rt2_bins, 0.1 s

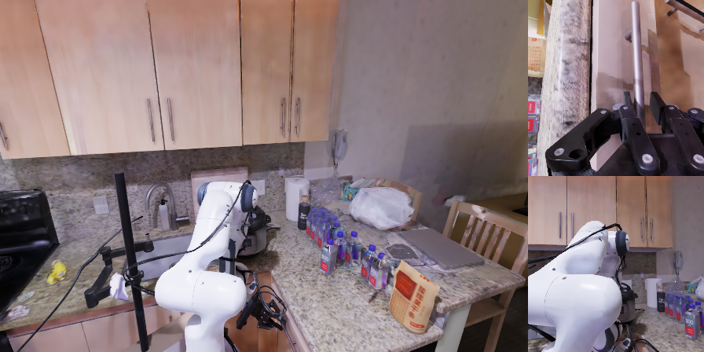R 363 15 -87, 42 -80 -43, -44 23 -87, 27. Camera -264 -537 836, 66 69 -29, 73 -69 0

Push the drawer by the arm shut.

0 132 126 128 127 125 128 174
